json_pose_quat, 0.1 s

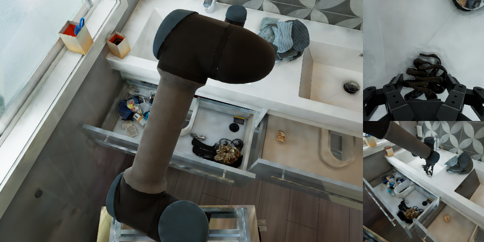R 740 34 -71, 1 0 -100, 100 -1 1, 68. Camera -12 -7 814, 41 15 -90, 31 -95 -2
{"arm": {"position": [0.740, 0.034, -0.071], "rotation": [0.002, 0.711, 0.703, 0.004], "gripper": 0.068}}

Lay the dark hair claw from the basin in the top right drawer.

{"arm": {"position": [0.734, 0.032, -0.010], "rotation": [0.000, 0.711, 0.703, 0.002], "gripper": 0.028}}
